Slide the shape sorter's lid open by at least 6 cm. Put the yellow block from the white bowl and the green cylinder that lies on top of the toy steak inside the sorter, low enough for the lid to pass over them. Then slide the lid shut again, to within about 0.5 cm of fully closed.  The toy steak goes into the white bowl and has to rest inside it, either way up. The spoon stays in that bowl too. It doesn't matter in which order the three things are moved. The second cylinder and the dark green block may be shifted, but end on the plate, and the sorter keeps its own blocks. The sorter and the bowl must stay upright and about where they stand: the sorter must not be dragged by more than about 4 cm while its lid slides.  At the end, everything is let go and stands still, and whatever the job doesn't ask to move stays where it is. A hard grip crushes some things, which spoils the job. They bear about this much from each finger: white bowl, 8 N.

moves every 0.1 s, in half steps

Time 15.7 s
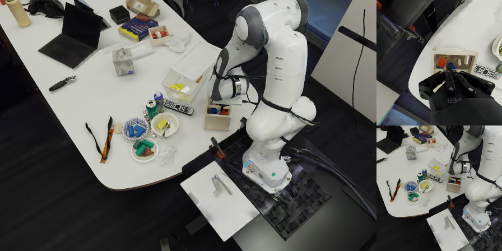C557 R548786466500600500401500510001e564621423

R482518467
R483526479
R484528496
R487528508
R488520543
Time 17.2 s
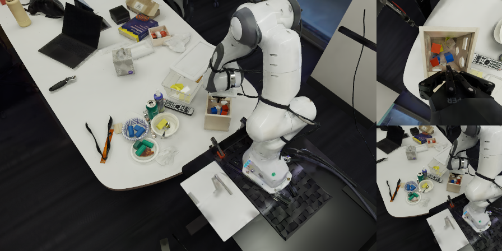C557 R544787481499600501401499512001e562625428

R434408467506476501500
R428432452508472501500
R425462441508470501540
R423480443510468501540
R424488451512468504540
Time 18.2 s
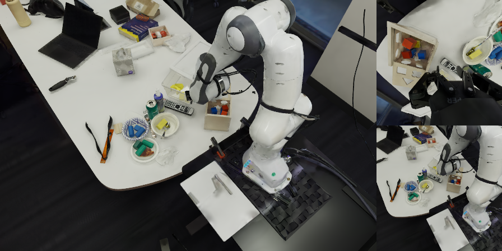C557 R513777470490599514404494473063e554620416

R419506461512466504514
R418508465514464504500
R417510469514464502500
R419512475514464502500
R416524476514464502500
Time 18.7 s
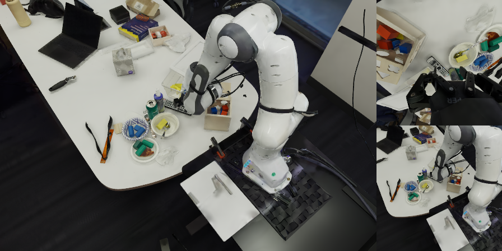C557 R497778463483597518412493453073e546623414

R414532478516462504500
R420540481516464504500
R426554482516462502500
R430562482516464502500
R435564485514464502500
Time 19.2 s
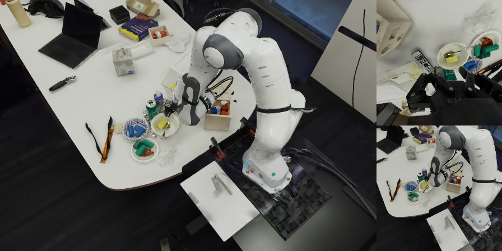C557 R483784458475594522424495435073e535630414

R451552491512472502500
R462548497510476501500
R470542500510478501500
R472538500508480501500
R476534499508482501500
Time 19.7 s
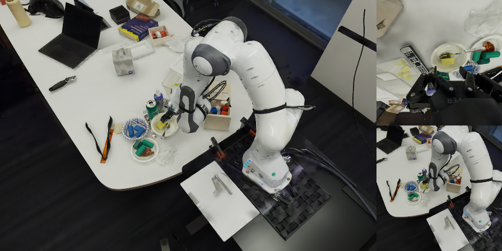C557 R477793457471593523432497426073e527639416

R478530499508484501500
R480524497506486501500
R482522496506486501500
R482520496506486501500
R484518496506486501500
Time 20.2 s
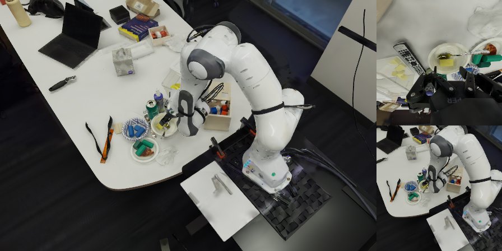C557 R474797456469592524437499423073e524644418

R484516496504488501500
R488510498504490499500
R492506499502492498500
R492502499502494498500
R494500499502494500500
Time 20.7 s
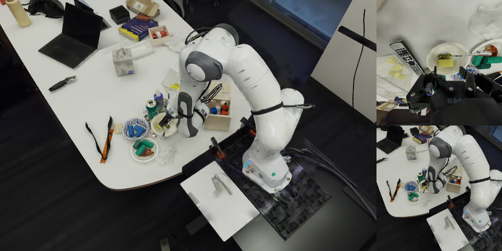C557 R473799456468592524439499421073e522647418

R496500497502494498500
R496500497
hold
hold
hold
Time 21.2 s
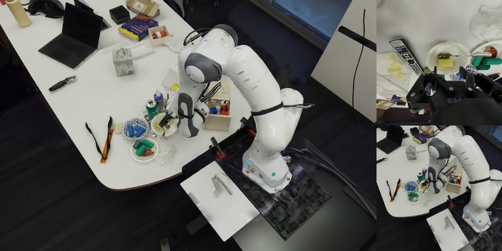C557 R472799456468591524442501419073e522647417

hold
hold
hold
R491528507498504502500
R480554513
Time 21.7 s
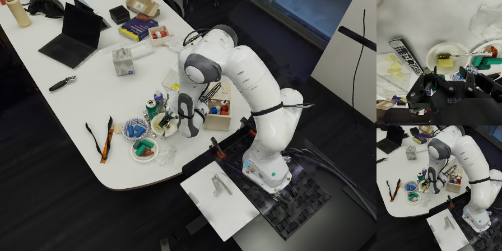C557 R472800456468591524441501420073e521648417

R476568517498504502500
R471576520
R469576520
R471564518
R476552515
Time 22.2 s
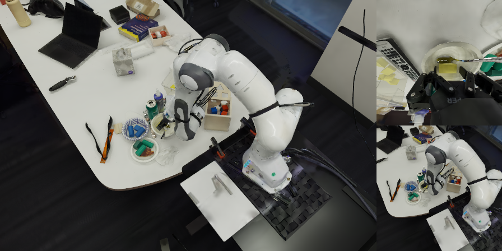C557 R468811459468592524440501420073e517659419

R483534510
R487518506
R492506503
R494500501
hold
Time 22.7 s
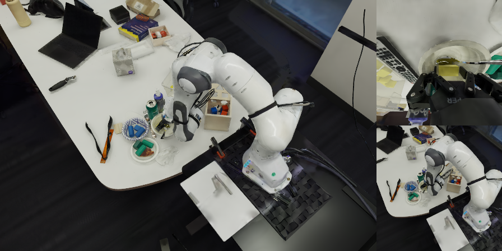C557 R467815460468591525440501420073e515663420

hold
R500500500498502502460
R500500500500502502460
R502500502500500500460
R500498500502500500460
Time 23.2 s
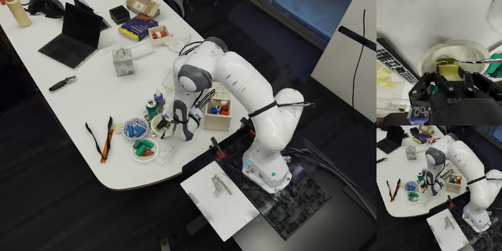C557 R466815460467591524439499421060e516663421

R500500500502500498460
R502500500502498498460
hold
hold
hold
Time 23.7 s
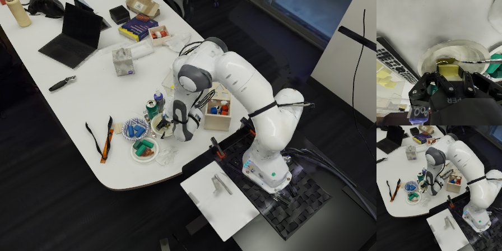C557 R466815460468591524439499421060e516662421

hold
R511454495
R521408491
R548370490497494495490
R574344492493486491490
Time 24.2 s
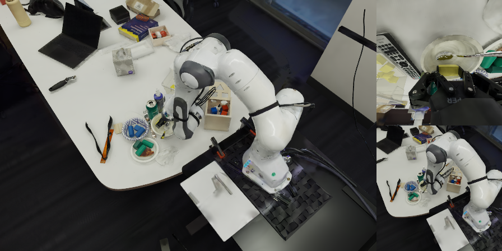C557 R467807460467591525441500420060e519656421

R572374492491488489490
R595380497488482486490
R610384495486478484490
R630388495484472482490
R643388503485470480490
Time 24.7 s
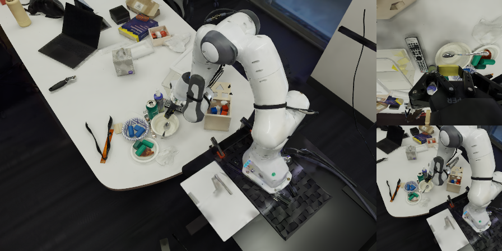C557 R481788462471595515451498413060e538636425

R577436496493486489490
R579440499495486489490
R549464484497488492490
R563466482493484489490
R587462500496482487490
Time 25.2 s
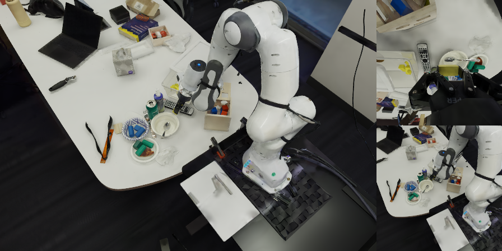C557 R492780462475596508458497409060e557627428

R608460509494482487490
R593464511498486488490
R598472509498484488490
R600480504496482485490
R607484502494480485490
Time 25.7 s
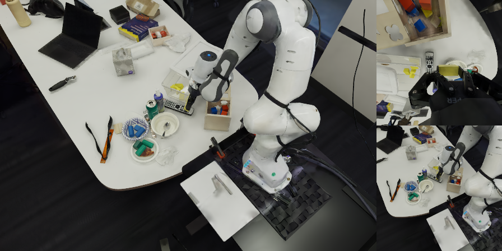C557 R506777465479598502467495406060e573623430

R588486504498484488490
R592488506498484488490
R596492503496484487490
R600492504496482485490
R590492506496486487490
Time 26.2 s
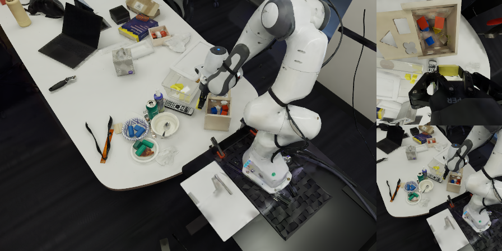C557 R521777467484599496477493403060e584622429

R582492505498488488490
R570490502498490488490
R564490501498490488490
R559490500499492490490
R554490501499492490490
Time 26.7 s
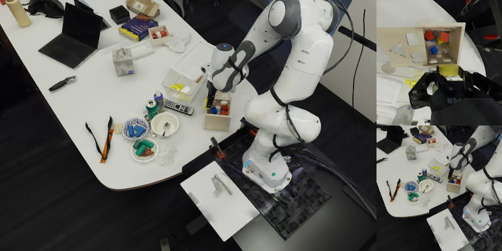C557 R531777469488599493484491402060e589622428

R548490501499494490490
R544490500499496490490
R540490501501496492490
R540490501501496492490
R540490501501496492490
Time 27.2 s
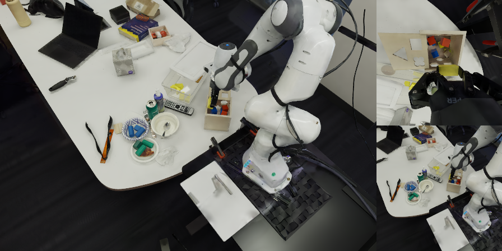C557 R535777469490599491487490401060e591621427

R536490501501498492490
R530490500501500492490
R525488497501500492490
R523488497501500492490
R522488499501500492490
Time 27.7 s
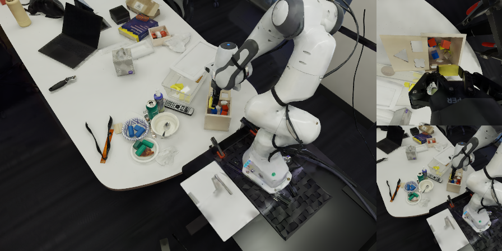C557 R537777469490599491488490401060e592621427

R522490499501500492490
R520490499503500494490
R514492498
R508496497
hold
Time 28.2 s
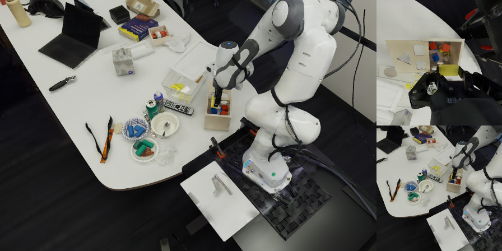C557 R540776469494599492488491401060e591619424

hold
R496502501
R494502501
R494502501
R494502501
R494502501
R496502501
R496502501
R496502501
R494532503
R494562503
R494590503
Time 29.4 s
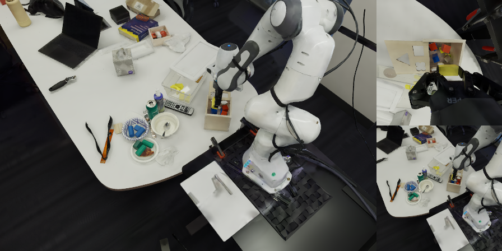C557 R540779469494600493488492401060e590621427

R492578503
R483584506
R480586513
R478578515
R476568513
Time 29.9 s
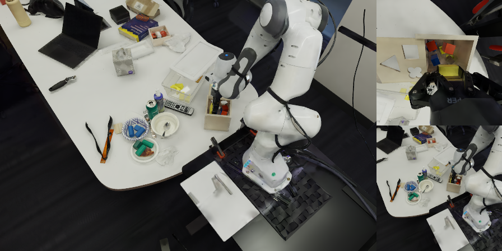C557 R538792468492599492488491401060e586630438

R482548512
R490530511
R499518510
R503512508
R505510507
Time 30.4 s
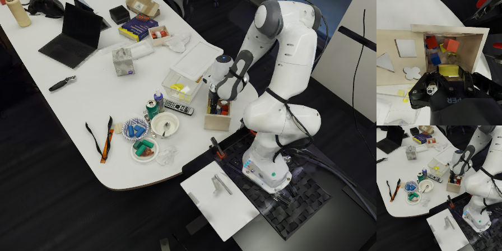C557 R535795469492599491488490401060e584634442

R503510506
R501508504500502498514
R500506502500502498510
R500504502500502500510
hold
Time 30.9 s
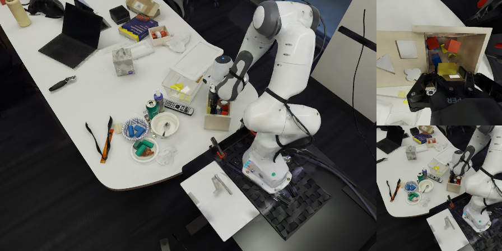C557 R536796470493599492487491401070e583634442

hold
hold
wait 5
R506454499
R512410498
R511366491
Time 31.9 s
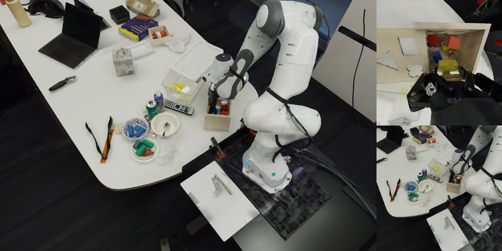C557 R533792471490599492485491402070e585632440

R519338480499496494500
R502368458499496490500
R482410439500496488500
R460452426500498488500
R468476437497498492500
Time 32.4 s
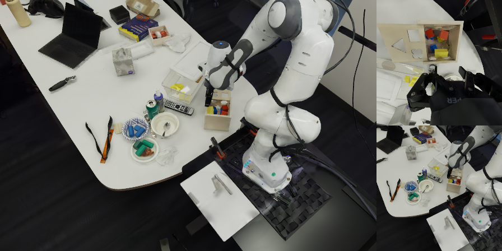C557 R527773467490599493485492401070e587620425

R459488446499504492507
R450492451499510492507
R436494449501514492506
R449494459501510492500
R444494464503512492500
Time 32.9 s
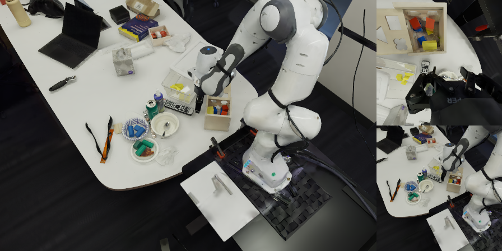C557 R515773457492599492481490402077e579619424

R440494470505514493500
R430494468505514495500
R443494474505510495500
R439494472505510495500
R437496471505512495500
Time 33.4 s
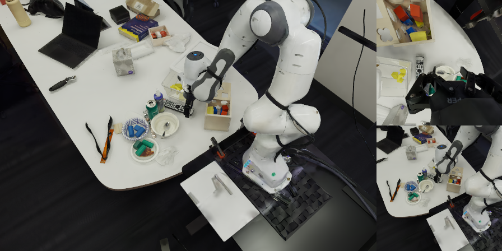C557 R503773451494600494473492404077e571619423

R428498468503514494500
R439500474503510496500
R435502471501510496500
R434506469501512494500
R424508463501514494500
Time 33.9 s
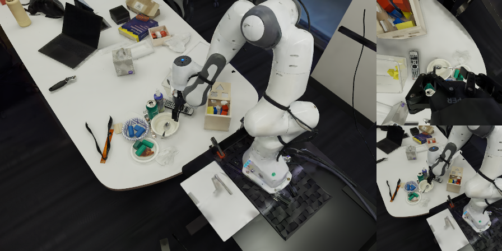C557 R490773445494600496466494406077e563620422

R440508470501510494500
R438506467501510492500
R436506469501512492500
R426506466501514490500
R441506472501510492500
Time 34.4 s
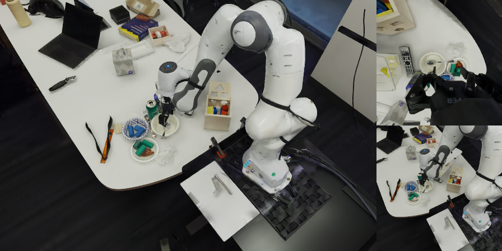C557 R476773438494600497459495409077e555623421

R438508469501510492500
R436512469501512492500
R426514466501512490500
R439512472501510492500
R437520471501510492500
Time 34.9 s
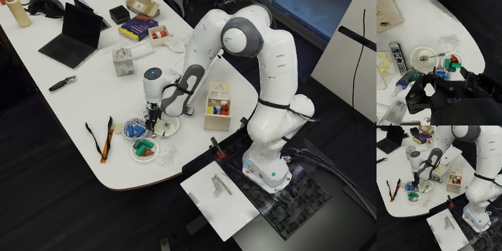C557 R463774431495600498453496412077e546626420

R435530471501512492500
R430538468501514490500
R443534474501510492500
R443544474501508492500
R445556476501508492500
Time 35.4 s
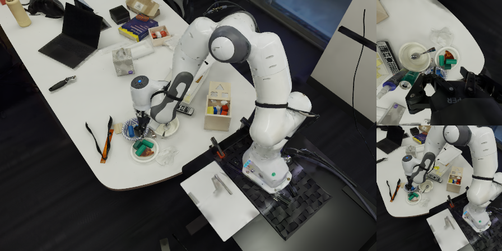C557 R452779425496600499447497415077e537632419

R445564476501510492500
R454558480501508492500
R462556483501504492500
R469552490501502492500
R475546493503502494500
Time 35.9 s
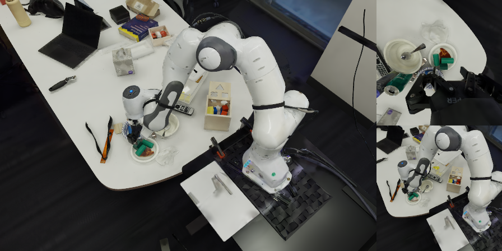C557 R444788421497600499444497417077e528641419

R478542495503502494500
R483536494503500494500
R485530494
R488524496
R490522497
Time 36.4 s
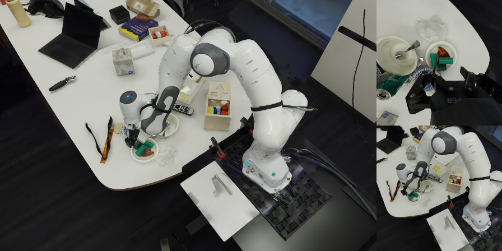C557 R441794420498600499444498417077e524646419

R492522497
R493522495
R495518495
R496512497
R498508500
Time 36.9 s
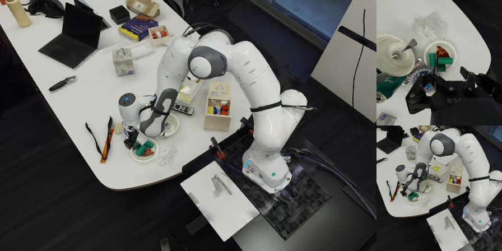C557 R440797419498600499444498417077e522648419

R500504500
hold
hold
hold
hold
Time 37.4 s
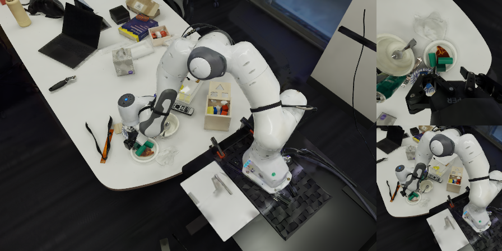C557 R439797419499600500444499417077e521649419

hold
hold
hold
hold
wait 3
R500530498
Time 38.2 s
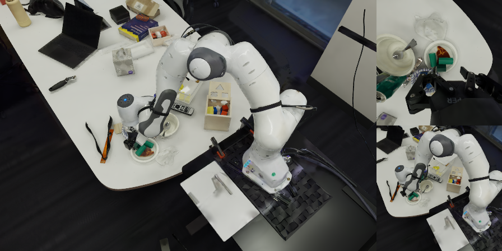C557 R440797419500600500444500417077e521650418

R501560496
R501572496
R495580493
R491578495
R488564496
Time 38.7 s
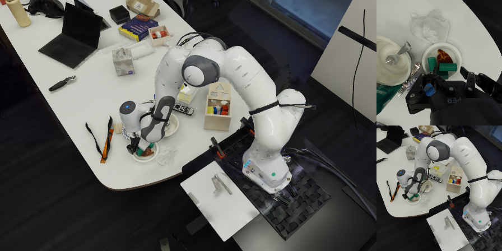C557 R442809419502600500444501417077e517656418

R486552498
R486530500
R486514500
R486504500
R488500500
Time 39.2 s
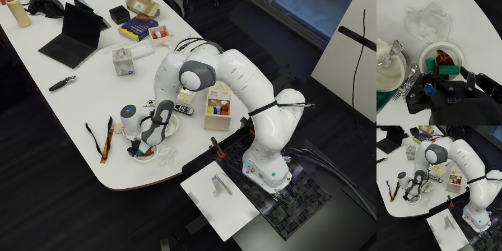C557 R441814418502600500444501417077e515661418

R490500499
R494502499
R498502500500500502460
R500502500500500500460
R502500500498500500460
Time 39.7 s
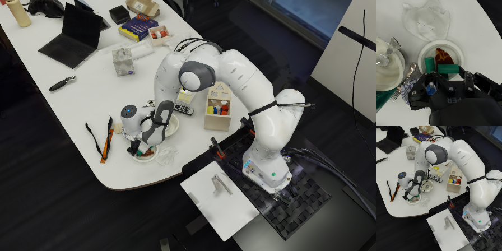C557 R440814418500600500444500417062e515661418

R500500500500500500460
R500500500500500500460
R500500500500500500460
R500500500500500500460
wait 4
R504454501
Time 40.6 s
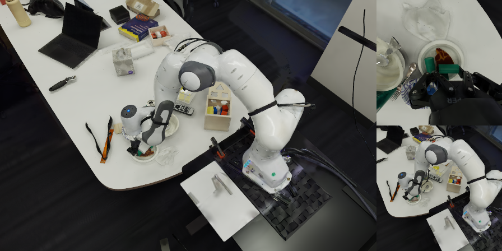C557 R440814418500600500444500417060e515660418

R506410503
R527372512
R556346518498498498490
R567374515497498495490
R596382521495492493490
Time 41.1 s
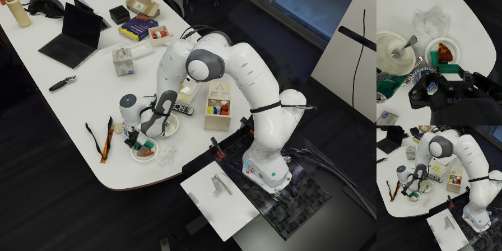C557 R440797423497600502443500418060e522649419

R614392524493486493490
R633396530493480493490
R612418523495484493490
R620418526495484495490
R616430522495484495490
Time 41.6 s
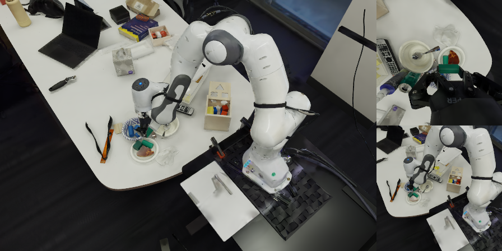C557 R455784430498600500449498414060e535635421

R616438522495482495490
R617444528494482497490
R591458516496486497490
R589466516496486499490
R591472516496486499490
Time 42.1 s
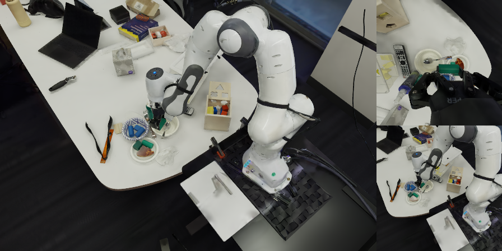C557 R470779437499600498455498411060e546627422

R598476521496484501490
R580478517496488501490
R584480520498488502490
R586480520498486502490
R596482523498486502490
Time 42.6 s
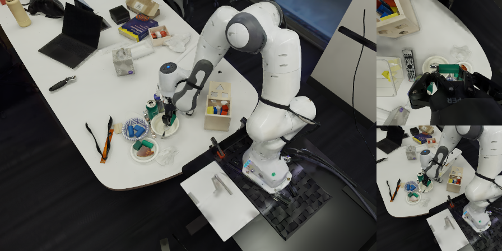C557 R483778442499600496461496408060e553624423

R576482516498488500490
R580482521498488500490
R582482521498486502490
R591482527498484502490
R576484518498488502490
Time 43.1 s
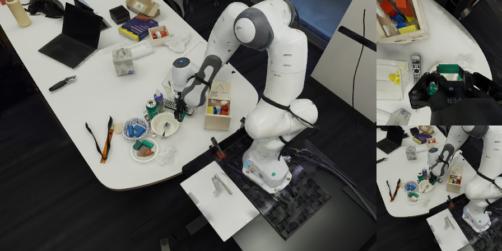C557 R496778449499600495466495406060e560622424

R580484521498488502490
R582484519498486502490
R592484525498484502490
R574484518498488502490
R576484520500488502490
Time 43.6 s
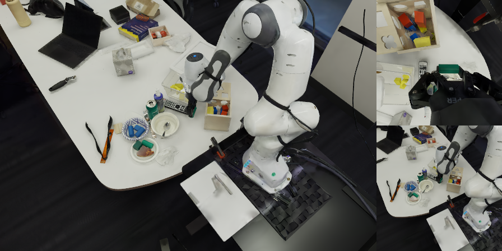C557 R509778455499600493471493405060e567621424

R578486521500486502490
R589486526500484502490
R572486518500488502490
R576486520498488502490
R578486521498488502490
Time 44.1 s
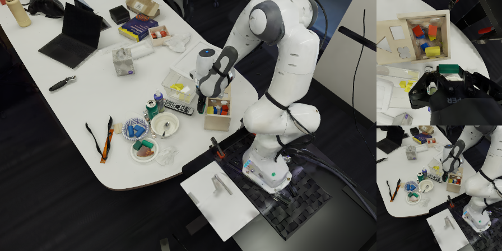C557 R522778461498600493476492403060e574620425

R582484523498486502490
R571486516498488500490
R565486511498488500490
R556486506498488498490
R552486503498488498490
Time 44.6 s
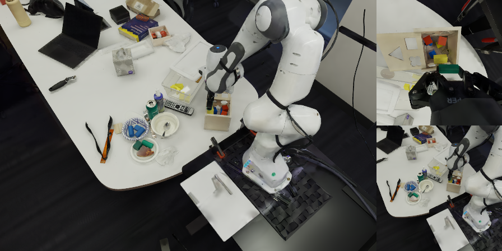C557 R532778467497600492481492402060e579620425

R550486503498490498490
R546486500498492498490
R543486498498492498490
R539486497498492498490
R537486495496492497490
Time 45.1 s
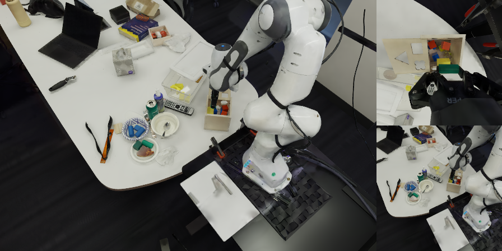C557 R537779469497600492484492402060e581620425

R537486495496492497490
R535486495496494497490
R529486494498494498490
R521484491499494496490
R517484490499494496490
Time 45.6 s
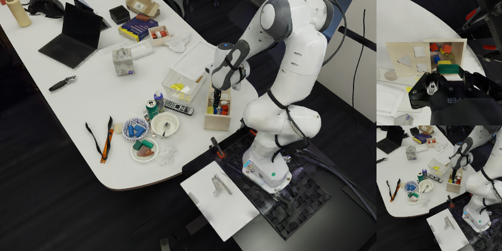C557 R540779470497600492485492402060e583619425

R516484488499494496490
R516486488499494496490
R516486488498494498490
R514486490
R509488491
R507494495
